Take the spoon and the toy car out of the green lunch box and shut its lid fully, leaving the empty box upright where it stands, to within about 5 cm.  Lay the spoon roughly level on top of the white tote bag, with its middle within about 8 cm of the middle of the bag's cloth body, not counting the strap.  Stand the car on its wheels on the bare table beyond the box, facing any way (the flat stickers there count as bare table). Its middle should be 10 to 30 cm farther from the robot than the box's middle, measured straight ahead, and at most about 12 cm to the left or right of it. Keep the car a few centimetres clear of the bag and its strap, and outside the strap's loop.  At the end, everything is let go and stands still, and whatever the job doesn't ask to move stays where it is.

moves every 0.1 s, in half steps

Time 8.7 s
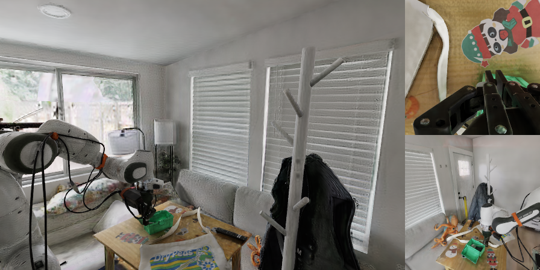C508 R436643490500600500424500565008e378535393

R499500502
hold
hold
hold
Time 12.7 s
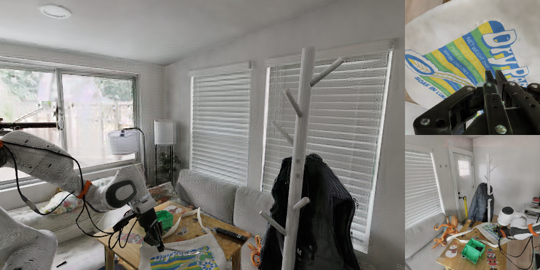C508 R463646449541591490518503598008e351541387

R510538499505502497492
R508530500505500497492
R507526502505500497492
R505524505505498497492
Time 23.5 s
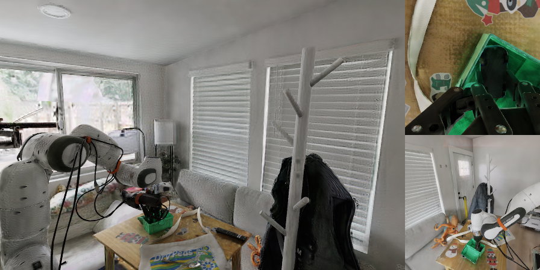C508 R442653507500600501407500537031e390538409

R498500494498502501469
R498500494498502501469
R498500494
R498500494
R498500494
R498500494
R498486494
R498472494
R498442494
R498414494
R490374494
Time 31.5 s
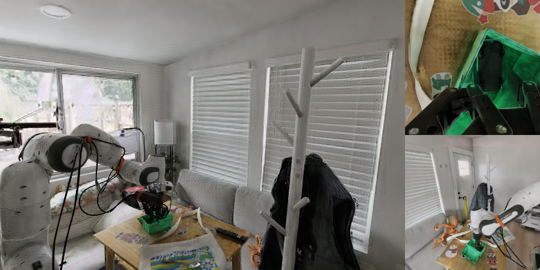C508 R442651507494600502409494541039e391538409

R506516498
R506516498
R506516498
R506518498
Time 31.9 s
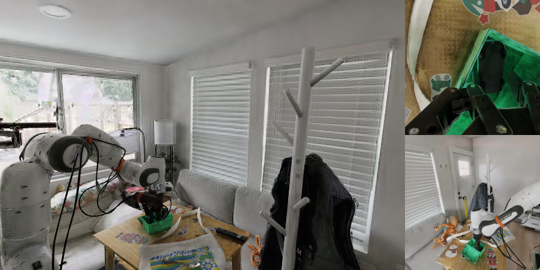C508 R442652507494600502409494541039e391538410

R505518497
R505518497
R505518497
R503518497
R503518497
R503518497
R503518497
R503518497
R503518497
R503518497
R503518497
R503518497
R503518497
R505508495493502498500
R505498495489502497500
R505498495483504496500
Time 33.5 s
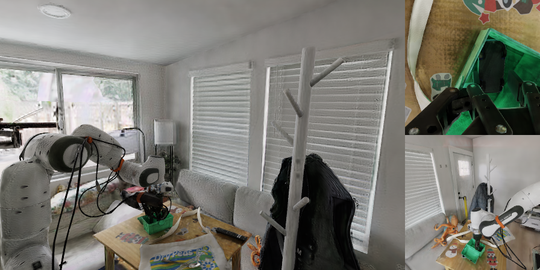C508 R442653507496600501409495541039e391539410

R502496493476504496500
R502496493479504497500
R505494497485504498500
R506498498489504499500
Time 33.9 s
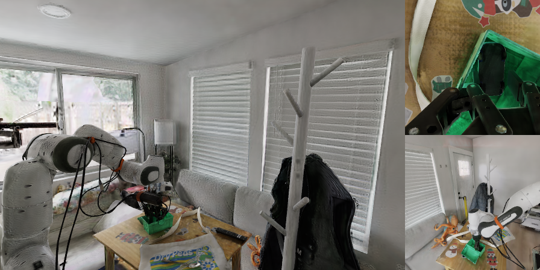C508 R442653506497600495409499542039e392539412

R505502497491504498500
R505506497492502500500
R505510497492502500500
R505512497492502500500
R503516497492502500500
R503516497492502500500
R503516497492502500500
R503516497492502500500
R505516497492502500500
R503516497492502500500
R503516497492502500500
R503516497492502500500
R503516497492502500500
R503516497492502500500
R503516497492502500500
R503516497492502500500
R503516497492502500500
R503516497492502500500
R506516498499502496500
R506516500504502493500
R506516500504502493500
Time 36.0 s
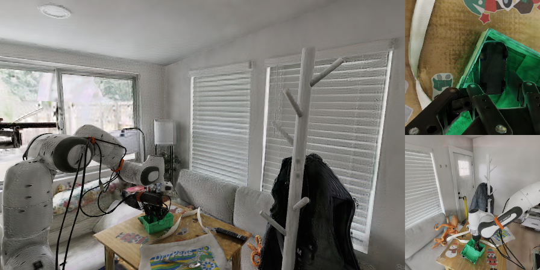C508 R443653507498600497409499542039e392539412

R503518495502502493500
R500516492
R499516490
R499516490497502497462
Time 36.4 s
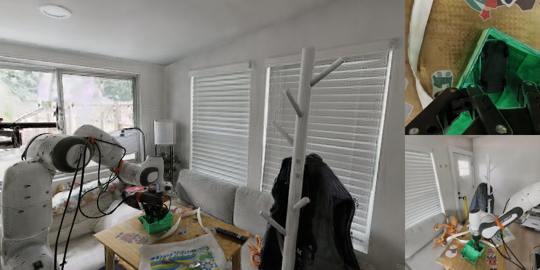C508 R443653508499600499409500542037e392539411

R499516490495502497462
R499516490495502497465
R499514490495502497469
R499514490495502497469
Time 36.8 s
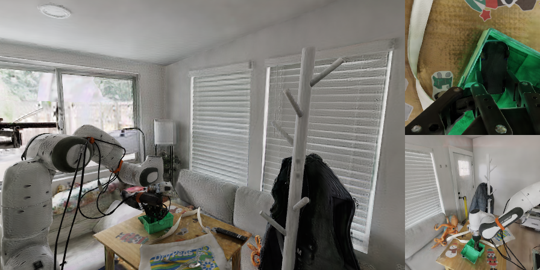C508 R443653508500600499409500542032e392539411

R499514490496502499469
R499514490
R499514490
R499514490
R499514490
R499514490
R499514490
R499514490
R499514490
R499514490
R499514490
R499514490
R499514490
R499514490
R499514490
R499514490
R499514490
R499514490
R498506494498502499490
R498500501500500500490
R498494501
R499488502
R499476502
R499464504
R499436504
R499412504
R492384500
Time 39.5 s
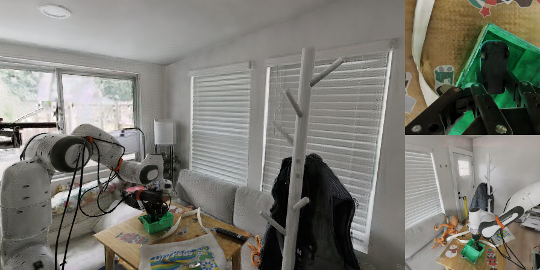C508 R444649509501600499409501542032e391538410

R484366494
R457386478499508502490
R431412464499514504490
R424440460497516505490
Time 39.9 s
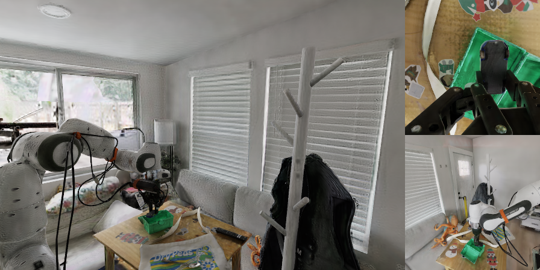C508 R440636507501600500411501545032e386537405

R413464450497520505490
R409478443499522502490
R411482443499520502490
R408484439499522502490
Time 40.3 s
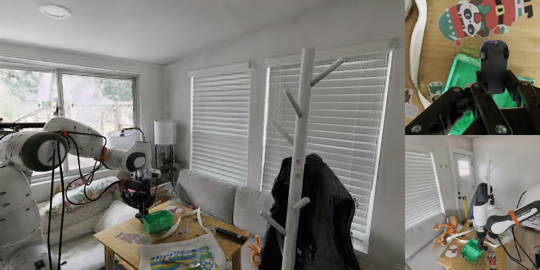C508 R428635502500600498415501552032e379536398

R407484437501522502490
R412484440501522502490
R417500443502520501490
R420518446502520501490
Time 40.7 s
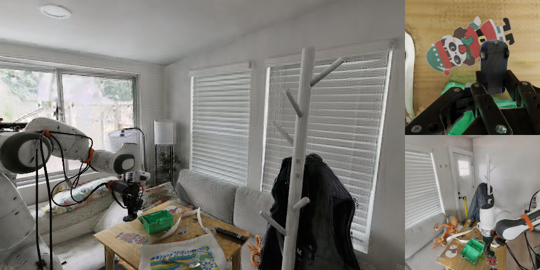C508 R416637495499600498420501560032e373536390

R438520458502518499490
R457534470502512499490
R473540482504508499490
R480542489504506501490
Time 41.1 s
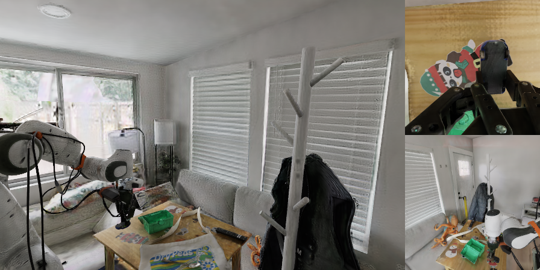C508 R411644491500600498423501564032e370536387

R486526493
R487520499
R489516505
R487516507
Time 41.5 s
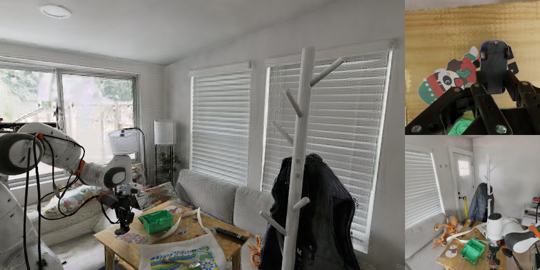C508 R411649489500600499423501564032e370536387

R488516509
R488510509
R488506509
R490506509
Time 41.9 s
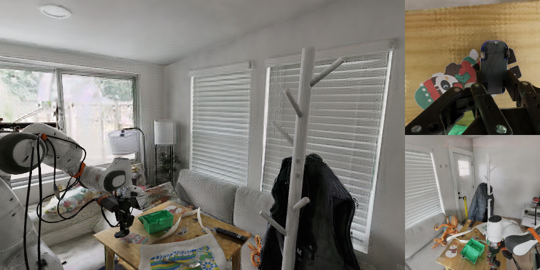C508 R410652489500600499423501564032e370536389

R490508509
R490504509
R490502509
R490500509
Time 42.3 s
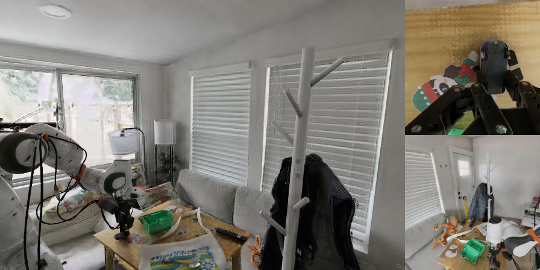C508 R410654489500600499423501564032e371536389

R490500509
R490500509
R490500509501504502527
R490500509501502502527
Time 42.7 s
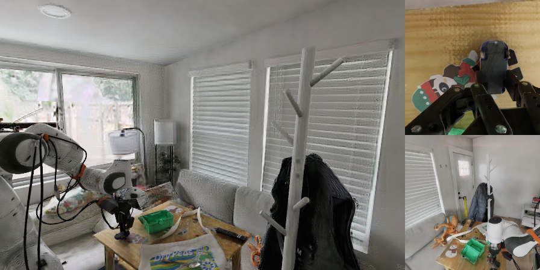C508 R410654489500600499423501564036e371536389

R490500509499502502527
R491498506499502502518
R498494507501502502509
R502490506
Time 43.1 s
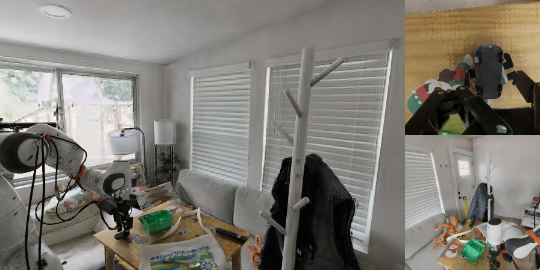C508 R408655490499600499424500565059e371536390

R503490505
R505492503
R502494499
R501496498
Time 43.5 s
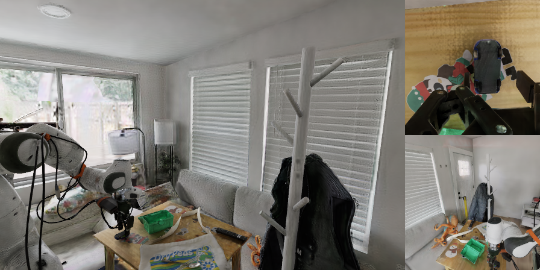C508 R409654491499600500424500565059e371536390

R499498496
R499498496
R499500496
R499500496
R499500496
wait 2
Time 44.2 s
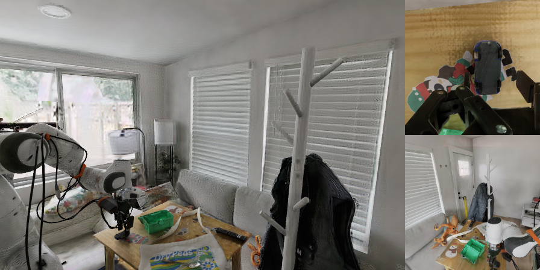C508 R409654490499600499424500565059e371536390

hold
hold
R500480500497510503519
R499460498495522505519
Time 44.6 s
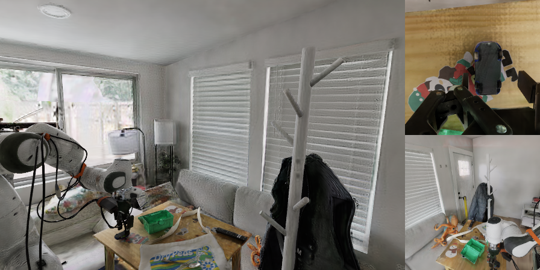C508 R409653490498600498425500566067e371536390

R501456498494532510526
R503458495495540512516
R502474493496544517508
R502486493496548524500
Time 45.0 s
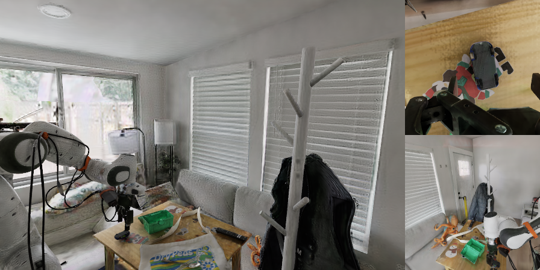C508 R409648490490599496438497578088e371536390

R502494493496550526500
R503498495497552528500
R503502497497552530500
R503506497495552530500
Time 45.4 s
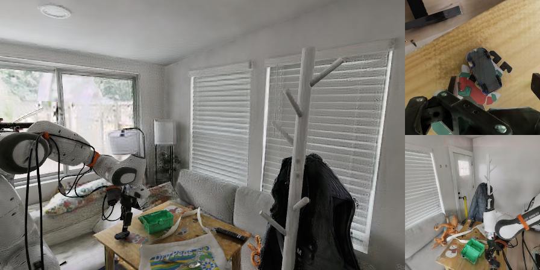C508 R408646488475597500460489591088e373536391

R503508497495552530500
R503508497493552531500
R503508497493552531500
R505508495493552531500
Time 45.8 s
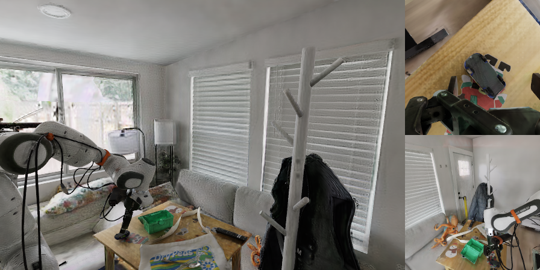C508 R408646488461592507485486598088e375535392

R505508495493552531500
R504510491493552531500
R503514489493554531500
R500516485492554531500
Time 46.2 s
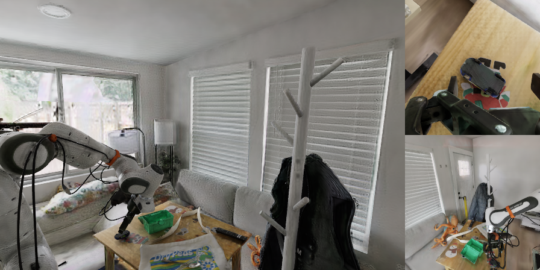C508 R409646489449584518511486598088e377535392

R500516484492552531500
R500516484492552531500
R500516485492552531500
R498516486490554532500
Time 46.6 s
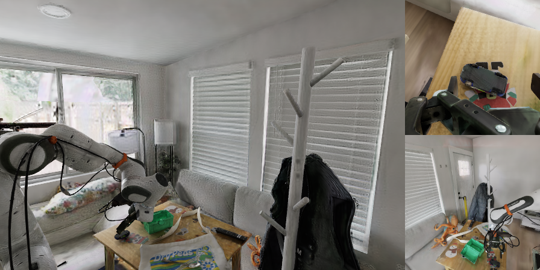C508 R410646488442576530536490593088e378535392

R498520484492552531500
R495522483491550529500
R492534486496542524500
R491540490499536519500
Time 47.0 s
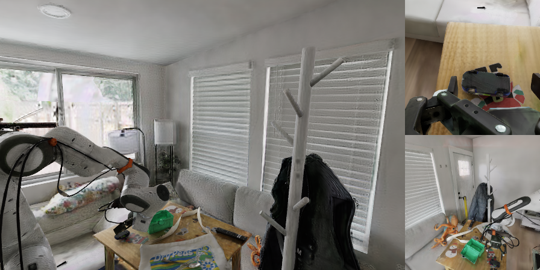C508 R409648488439567543555497583088e379535392

R492542492497528511500
R494544493497520505500
R496542493497516503500
R495542495496512501500
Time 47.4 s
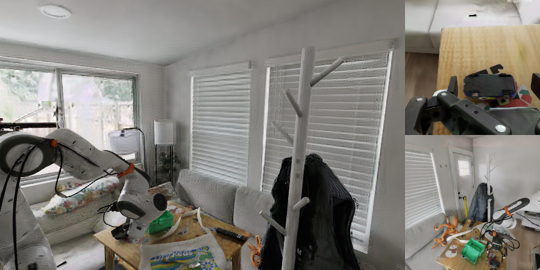C508 R408650489439563549562499578088e379535392

R497540495496510499500
R495540497496508499500
R491542498495506497500
R489542499493504498500
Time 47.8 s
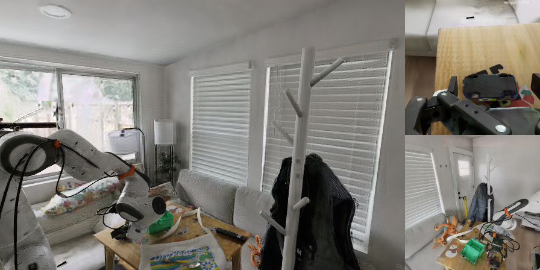C508 R407652490440562551564499577088e380535392

R491540496493504498500
R495534495493504498500
R498532492493504496500
R500528492493504496500
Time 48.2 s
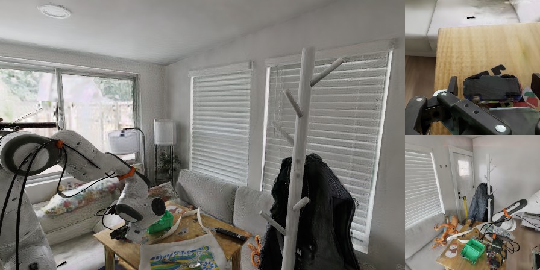C508 R406653490439562550564500577088e381535393

R500528492495504495500
R500528492495504495500
R500524492495504497500
R498516494
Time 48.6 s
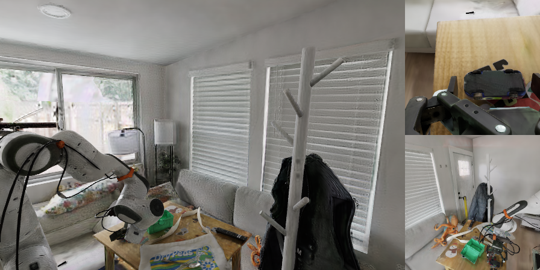C508 R406656490441564550564500576088e381535394

R501506496
hold
R504496499
R502496499
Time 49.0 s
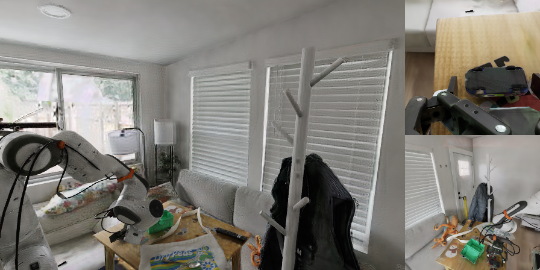C508 R406657489442564550565500576088e381535394

hold
hold
hold
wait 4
R500496500500500500460
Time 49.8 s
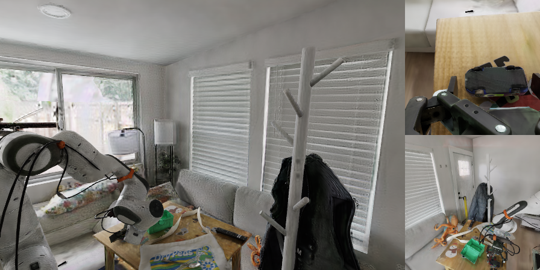C508 R406657489442564550565500576087e381535394

R500496500500500500460
R500496500500500500460
R500498500500500500460
R500498500498500501460
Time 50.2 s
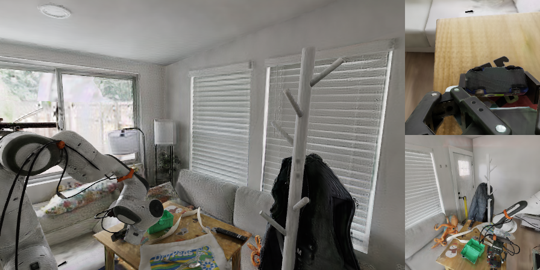C508 R406657489442564550565500576068e381535393

R498498501498500501460
R498498501500500500460
hold
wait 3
R499488498489500488490
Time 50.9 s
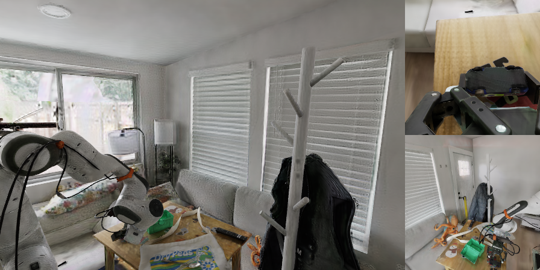C508 R406656489442564550565500576068e380535393

R501474498477500475490
R503470495468498463490
R503468497466498455490
R505478497465500453490
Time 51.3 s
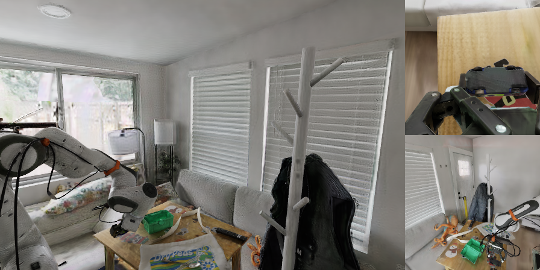C508 R405653489452579539565502576068e373536388

R509490496465500453490
R511500495463500454490
R514504496464500456490
R516504498464500456490
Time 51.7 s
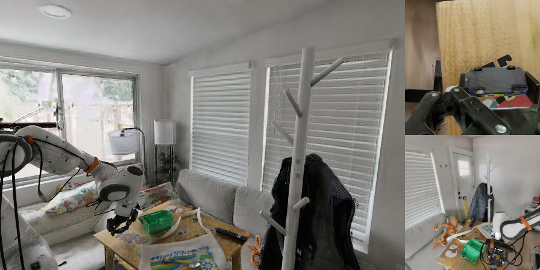C508 R404652488472593522565501576068e365537385

R520504499464500456490
R522502498464500456490
R523502500464498456490
R521500501464498458490
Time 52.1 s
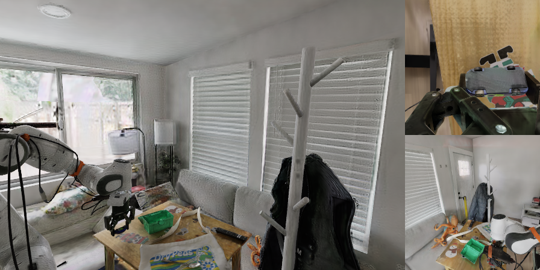C508 R406652488496600505566499575068e361538387

R516500500463498460490
R515500500461498461490
R513500503459498463490
R512502507459500463490
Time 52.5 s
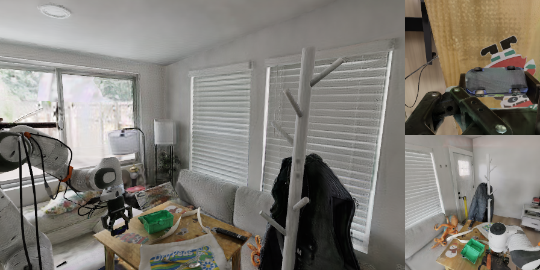C508 R407652486519597487566497575068e359538392

R511500510460500465490
R511500512460500465490
R510500514460500467490
R506508517466500474490
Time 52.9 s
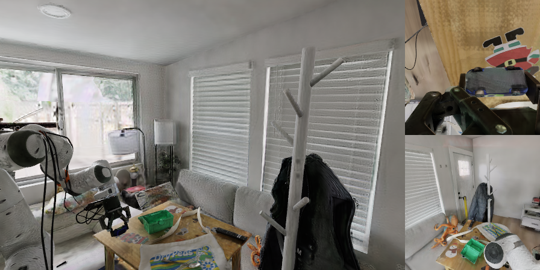C508 R408652484541586469566496575068e364538401

R504516522470500481490
R504524522477500490490
R504528522483500496490
R502530522488500503490
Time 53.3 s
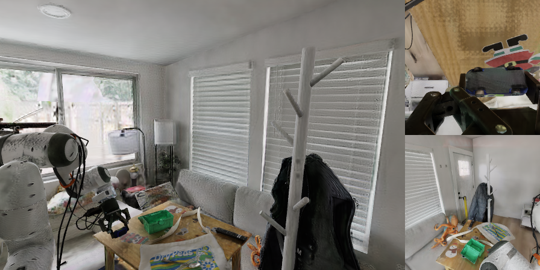C508 R409654485550577460566496575068e378538410

R501528518491500506490
R498518517493498506490
R497508513495498505490
R497502513495498503490
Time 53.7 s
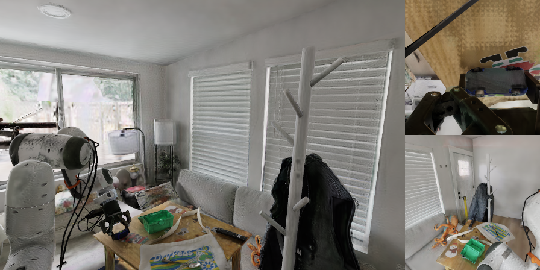C508 R409657485549577459567498575068e385539414

R497500511495496503490
R499500511495496503490
R499500511495496503490
R501500510497496505520
